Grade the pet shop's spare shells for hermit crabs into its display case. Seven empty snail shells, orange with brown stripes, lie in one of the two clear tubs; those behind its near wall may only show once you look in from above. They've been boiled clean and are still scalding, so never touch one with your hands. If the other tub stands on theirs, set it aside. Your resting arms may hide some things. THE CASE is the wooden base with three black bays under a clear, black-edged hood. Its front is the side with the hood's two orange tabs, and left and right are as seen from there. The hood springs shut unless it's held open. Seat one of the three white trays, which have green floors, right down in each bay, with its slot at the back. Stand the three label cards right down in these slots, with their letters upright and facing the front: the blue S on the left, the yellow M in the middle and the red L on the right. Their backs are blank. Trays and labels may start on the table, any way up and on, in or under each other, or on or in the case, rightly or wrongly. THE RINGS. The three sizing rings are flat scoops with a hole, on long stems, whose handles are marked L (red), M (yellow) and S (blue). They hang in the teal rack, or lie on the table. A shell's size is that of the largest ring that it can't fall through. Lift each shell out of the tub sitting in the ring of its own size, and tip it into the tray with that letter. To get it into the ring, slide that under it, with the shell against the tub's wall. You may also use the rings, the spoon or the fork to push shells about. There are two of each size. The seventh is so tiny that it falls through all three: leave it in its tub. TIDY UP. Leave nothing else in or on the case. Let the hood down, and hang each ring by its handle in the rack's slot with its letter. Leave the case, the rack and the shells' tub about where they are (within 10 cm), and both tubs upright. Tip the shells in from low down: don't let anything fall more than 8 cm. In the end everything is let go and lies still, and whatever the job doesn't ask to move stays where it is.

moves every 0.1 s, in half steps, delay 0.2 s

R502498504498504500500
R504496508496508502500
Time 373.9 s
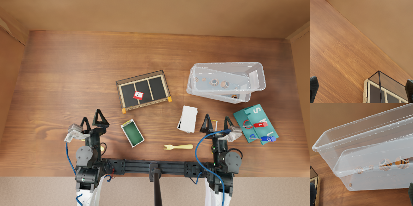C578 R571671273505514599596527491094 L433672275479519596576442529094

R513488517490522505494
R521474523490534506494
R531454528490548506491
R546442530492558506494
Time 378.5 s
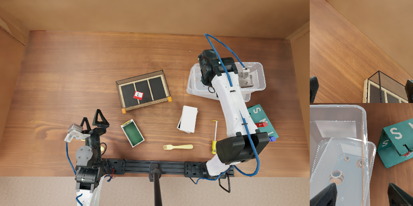C578 R589662302577564500501500400052 L433673275479519596576442529094

R503538490488498501500
R501534490488498501500
R499532490490498501500
R500534492492498500500
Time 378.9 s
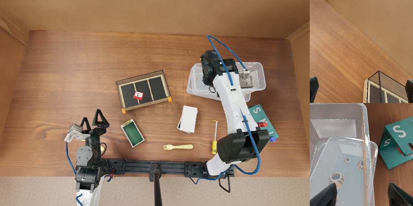C578 R590666303577564500499500400052 L433673275479519596576442529094

R499534490492498500500
R499528490490498501500
R498524494494498500500
R498524500498496500500
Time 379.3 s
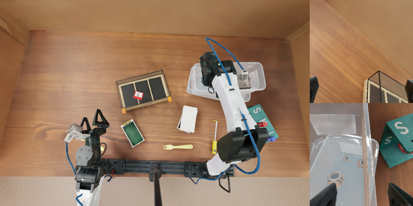C578 R591669303577564499499500400052 L433673275479519596576442529094

R498522498
R500516492492498500500
R499510490492498500500
R500510492492498500500
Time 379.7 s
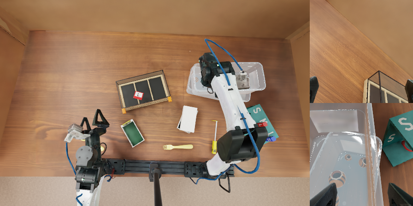C578 R590671304577564501499502400052 L433673275479519596576442529094

R498510494494498500500
R498510494494498500500
R500510494494498500500
R500508494494498500500
R498508494
R498506494
R498506496
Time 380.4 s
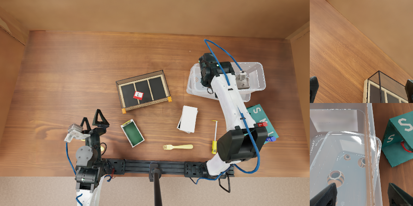C578 R591672303577564500501500400052 L433673275479519596576442529094

R498506496
R498506498
R498506498
R498506498
R498506496
R498506496
R498506496
R498506496
R498506496
R498506496498500502460
R498506496498500502460
R496506500500500502469
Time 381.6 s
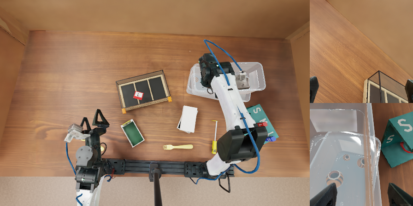C578 R591671303577563499501498400032 L433673275479519596576442529094

R496508502502502504487
R496510500498500504492
R496510498498500504492
R496510498496500504492
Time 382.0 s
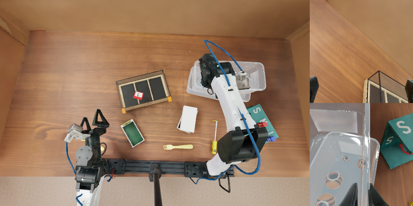C578 R591671303578563500501500400009 L433673275479519596576442529094

R496510498
R496510498
R496510498
R496510498
R496510498
R496510498
R496510498
R496510498
R496510498
R496510498
R496510498
R496510498
R496510498
R494494504500500504492
R495476510504500504492
R497448512504498504492
R500424508
R533404516504484502493
